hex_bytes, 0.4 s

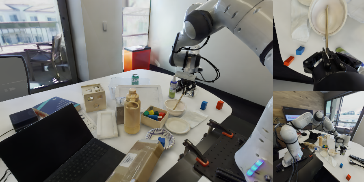R 368 531 983, 1 100 0, -80 1 60, 14. Camera 632, 1 47 88, 100 -3 0

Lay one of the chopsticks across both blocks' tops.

8007FE806800800800D73
